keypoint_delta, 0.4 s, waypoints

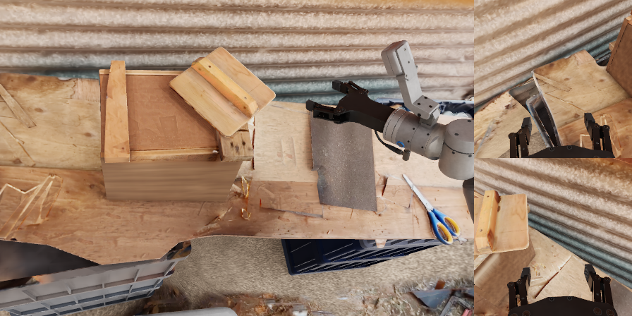R 339 591 423, -56 55 62, 74 -1 67, 72. L -285 664 294, 19 58 79, 97 2 -25, 72. Camera 871, 25 88 41, 96 -27 0

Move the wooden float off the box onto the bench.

R347481512490495480476496493
